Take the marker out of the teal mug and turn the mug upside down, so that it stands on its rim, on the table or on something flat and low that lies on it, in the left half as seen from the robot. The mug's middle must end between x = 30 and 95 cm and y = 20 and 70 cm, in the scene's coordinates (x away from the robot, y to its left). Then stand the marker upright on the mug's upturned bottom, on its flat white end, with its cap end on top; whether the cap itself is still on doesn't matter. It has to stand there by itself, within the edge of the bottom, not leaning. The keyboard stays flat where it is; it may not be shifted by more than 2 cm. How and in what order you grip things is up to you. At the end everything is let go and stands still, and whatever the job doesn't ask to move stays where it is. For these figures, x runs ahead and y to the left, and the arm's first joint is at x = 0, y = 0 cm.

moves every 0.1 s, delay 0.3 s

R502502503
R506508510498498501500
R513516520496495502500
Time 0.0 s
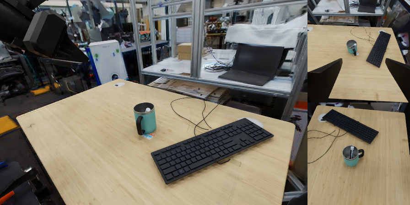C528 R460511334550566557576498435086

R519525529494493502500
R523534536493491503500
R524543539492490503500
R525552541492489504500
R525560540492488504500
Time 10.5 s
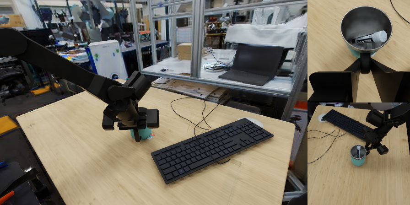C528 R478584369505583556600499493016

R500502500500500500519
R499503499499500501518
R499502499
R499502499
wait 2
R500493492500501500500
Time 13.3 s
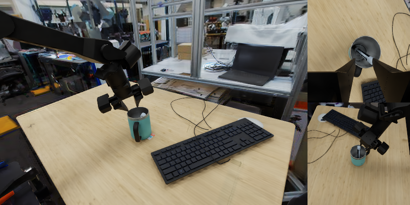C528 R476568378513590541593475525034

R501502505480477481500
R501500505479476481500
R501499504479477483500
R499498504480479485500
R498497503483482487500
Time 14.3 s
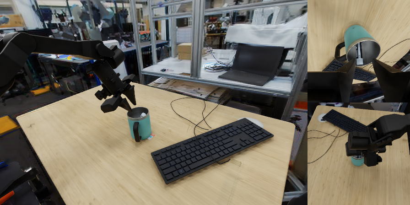C528 R474570383544590508533476591034

hold
hold
R502501500500499501495
R504505498500499502495
R505508497500499503500
R506510496499499503500
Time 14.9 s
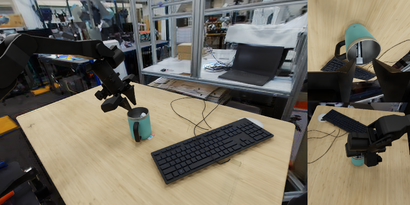C528 R475570383544590507533476592032

R506511497499499503500
R505510499500499502500
R503507499
R502507500
R503507500
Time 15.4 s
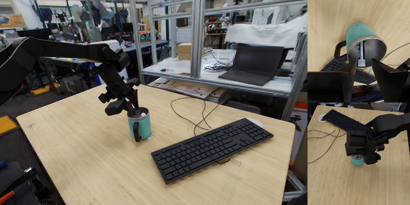C528 R477574381540592507532479592030

R503507501
R501505500
R501505500499500501500
R502505500
R502504501
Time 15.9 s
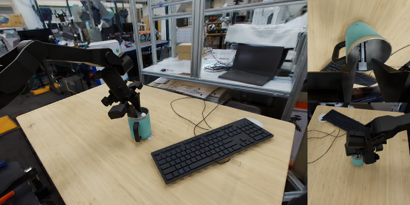C528 R479578381539592507532479592029

R502505500
R502504500
R501504500
R501504500
R502505500
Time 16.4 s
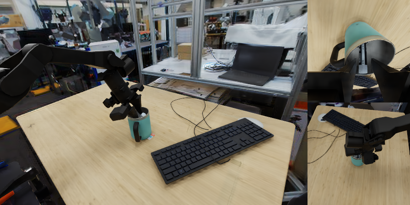C528 R479580381538592507532480592029

R502504501
R502505501
R501504500
R501504499
R502505500
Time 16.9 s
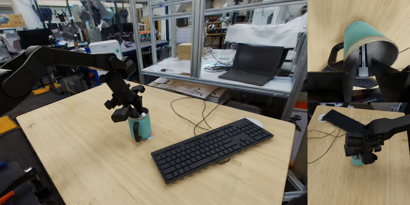C528 R480582381538592507532479592029

R502505500
R501504500
R501502500499500500479
R500500500499500500479
R500500499500500500492
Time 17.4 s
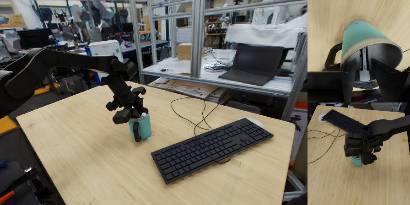C528 R481584381538592507532479592029

R500500500500500500494
R500501499500500500494
R500499501500500500495
R500500499
hold
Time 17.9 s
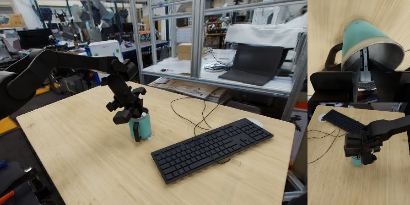C528 R481584381538592507532480592014

hold
hold
hold
R502487498502500499490
R503475495503500498490
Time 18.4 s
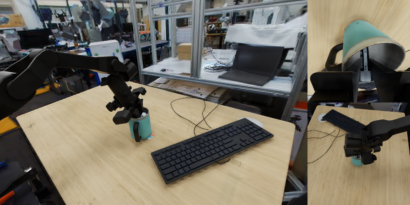C528 R481584381538592506532480593014

R504459492505501497490
R505451490507502496490
R504448490507503496490
R504450489507503497490
R504464490508507499490
R504477491510511501490
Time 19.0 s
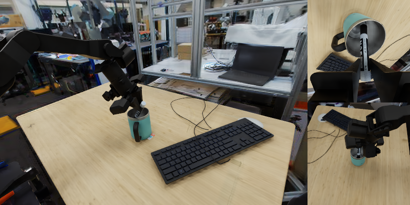C528 R483567378542590512533472590014

R503489492511514503490
R503492493512515504490
R504492493512515504490
R503493493512515505490
R503493493512515505490
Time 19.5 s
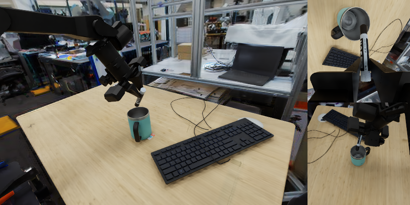C528 R486553374545587519550458576014

R503492492512516505490
R504493492511516504490
R504493492511515505490
R504493493512515505490
R503492493512516505490
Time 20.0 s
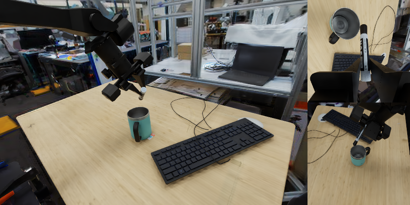C528 R488549370545587522569451553014

R504492492512516505490
R503493492512515505490
R503493493510512505490
R502494495508510504490
R501497498505506502490
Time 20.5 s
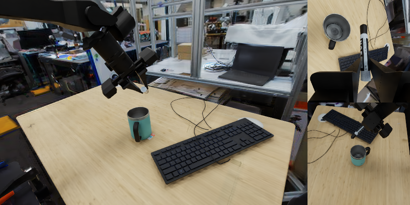C528 R491545365545585527585450518014

hold
hold
hold
hold
R500501501
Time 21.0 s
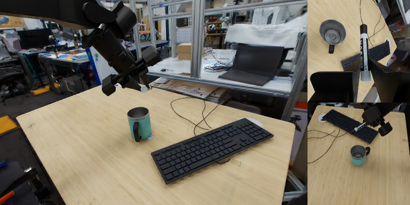C528 R492544364545585528587452506014

R501508501501502501490
R502516500503504502490
R503523500506507503490
R502530499507509504490
R501535498508510504490
R499540495510512505490
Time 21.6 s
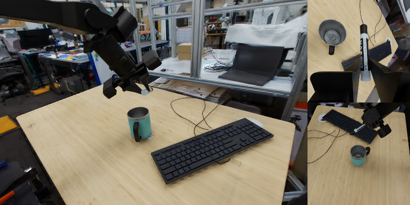C528 R493549364545585529588453500014

R497544492511513506490
R495544489511514506490
R491545485511514506490
R488544482512514506490
R484542480513514507490
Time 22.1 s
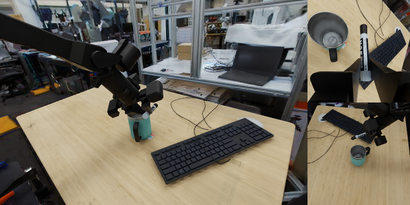C528 R492567360544584533589462477014

R482540477512514507490
R480535475512513507490
R479531474511512507490
R478526474510512507490
R479520476509511506490
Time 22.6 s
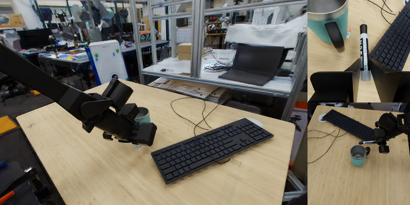C528 R483589348544581538582480446014

R480516478508509505490
R484511483507507504490
R488508487505505503490
R493504492503503502490
R497501497
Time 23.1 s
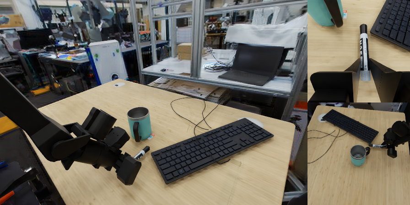C528 R473599336544579542572497431014

hold
hold
hold
hold
hold
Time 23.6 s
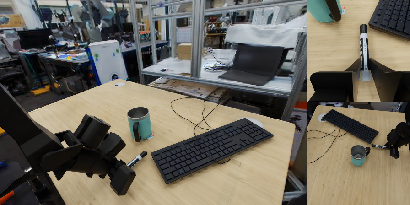C528 R472599334544579543570500429014

R500502500
R500504500
R500504500
R500504500
R500505500
R500504500
R500504500
R500504500
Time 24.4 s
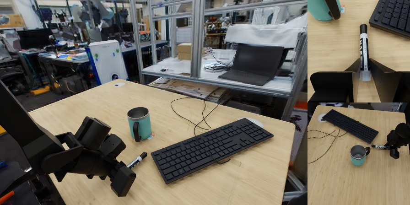C528 R472601334544579543570500429014

R500505499
R500505500
R500500500
R500500500
R499502499
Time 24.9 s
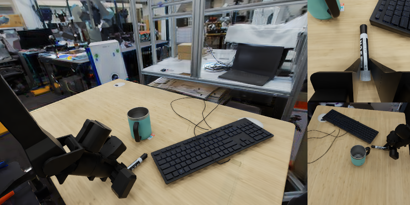C528 R472603335544578544570500429014

hold
hold
hold
R500502498500500500525
R500501499500500500525
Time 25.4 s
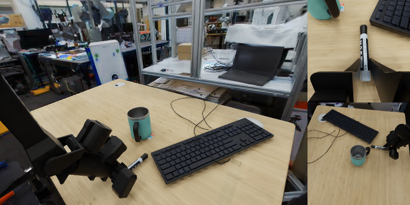C528 R472603335544578544570500429014

R500500500500500500520
hold
hold
hold
R500494500
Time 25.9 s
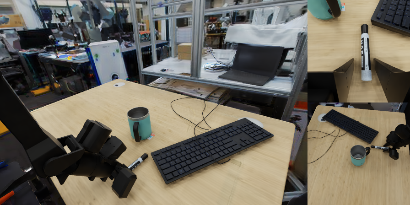C528 R472603335543578544571501429038

R500488500
R501481502502503502500
R502478503504506505500
R503482505506510508500
R504488506507512510500
R505492507508514512500
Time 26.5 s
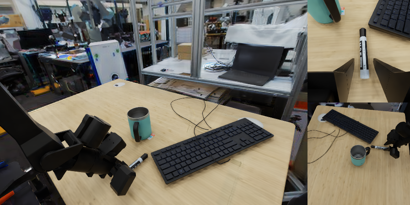C528 R472597335543579543567504426038

R504493507509514512500
R505493507509515512500
R505493507508514512500
R505492508508514512500
R503495507507515513500
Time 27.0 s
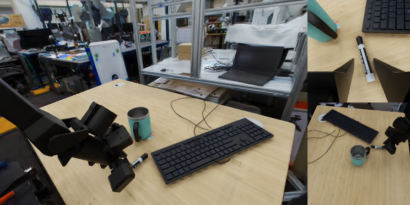C528 R474594337538582542544524413038

R503496507507515512500
R503496507507515512500
R502497507507514512500
R501497508507514512500
R501498508507515512500
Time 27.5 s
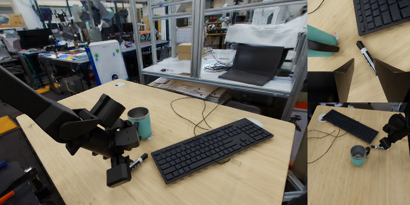C528 R476592339532585542513540409038

R501497508506515512500
R501498508506515512500
R500498508506515512500
R500498508506515513500
R501497508505515512500
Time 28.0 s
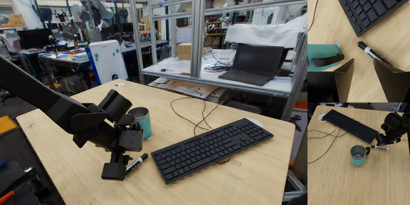C528 R476592342526587542479547414038

R501497508505515512500
R501498508505515512500
R500498508504516513500
R501498508504516512500
R501497507504516512500
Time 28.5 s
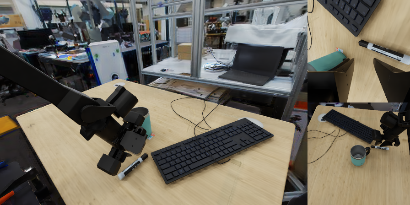C528 R475592345520589542450546426038

R500498508504516512500
R500497508504516512500
R500497507504515512500
R500498505502509507500
R500498505502508506500
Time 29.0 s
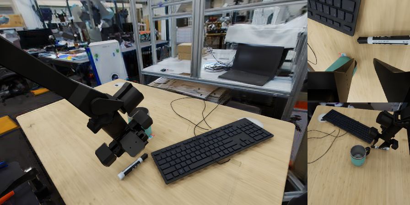C528 R475591349513590541423536447038

R501498506502510508500
R501497506502510508500
R500498505502510507500
R500498505502510507500
R500499506502511508500
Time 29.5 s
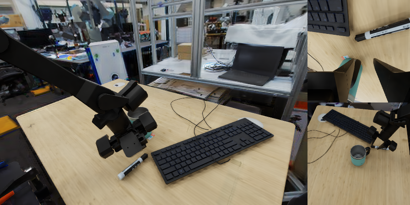C528 R475591351509591541410525465038

R501498506501511508500
R500498506501511508500
R500498505501511508500
R501498506502511508500
R500498506501511508500
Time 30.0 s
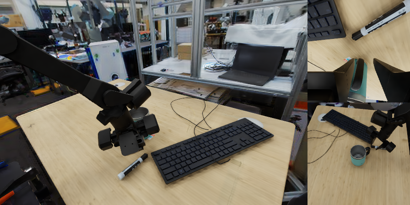C528 R475590354505591541402512485038

R501497505501510507500
R500498504501507505500
R500498504501506504500
R500499503501503502500
R500499502
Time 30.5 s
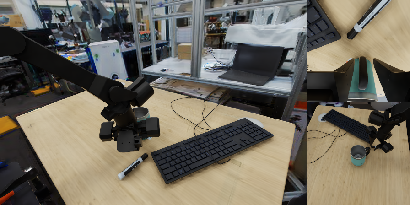C528 R475590356501591541400500503038

R500499501
hold
hold
hold
hold
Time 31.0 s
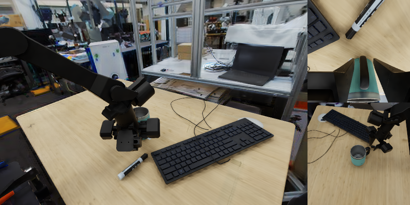C528 R475590357501591541400498506038

R500501502
R499504505
R500507506500501501500
R500509506
R501506505
R500506505500501500500
R500506505
R500506505
R500504503
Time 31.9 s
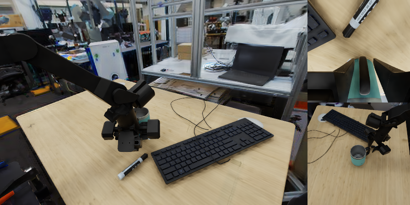C528 R475593359500591541400497507038

R500504503500501500500
R500504504
R501504504
R501504503
R500504502500501500500
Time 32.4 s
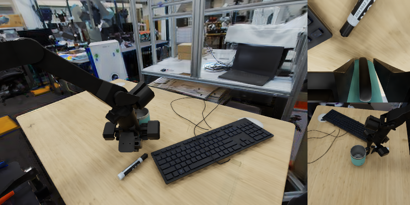C528 R474595361501591541400497508038

R500504502
R500504503
R500504503
R500503503
R500503503
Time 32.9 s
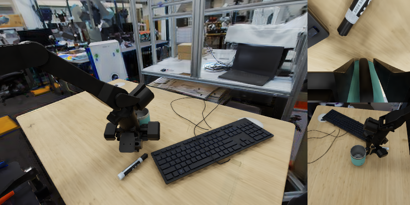C528 R475597362501591541400497509038

R500503502500501500500
R501503502
R500503503
R500505502
R500503502
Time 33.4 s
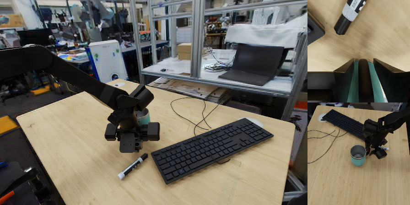C528 R474599364501591541400497509038

R500501502500501500462
R501501501500501499462
R500500500500501500477
R499501499499500500485
R499501500500500500485
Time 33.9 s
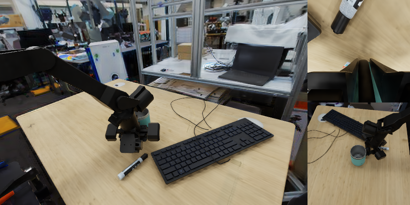C528 R475600365502591541401498510015

R499501500500500500485
hold
hold
hold
hold
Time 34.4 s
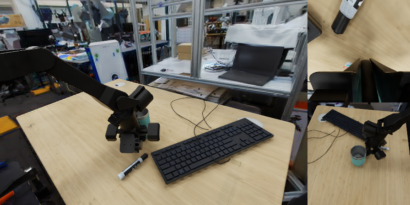C528 R475600365502591541401498510015

hold
R499497500500498499490
R497495499500495497490
R495491499501491493490
R494486499501487490490
R493483500502485488490
R492483501502484488490
R492487501502484487490
R492488500501484487490
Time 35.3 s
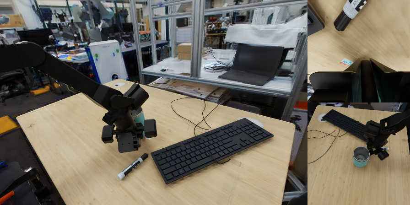C528 R472596364505590542401509494015

R492489500501484487490
R492489500501484487490
R492489501501484486490
R492489500501485486490
R492490500501485486490
